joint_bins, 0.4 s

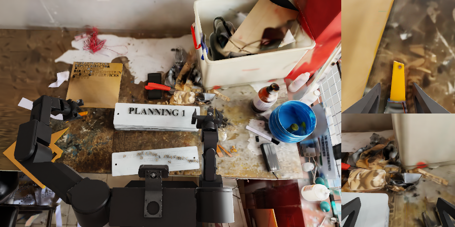R joints -3 6 -1 -119 -7 -2 53, 445 -227 125, 93 1 -38, 0 -100 -2, 99. L joints 57 -53 -61 46 17 -77 -6, 463 438 13, 13 -41 -90, -96 -30 0, 43. Camera -7 -44 1234, 37 -1 -93, 1 -100 1

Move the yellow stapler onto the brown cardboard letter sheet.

128 128 128 128 128 128 128 253 128 128 128 128 129 128 127 0
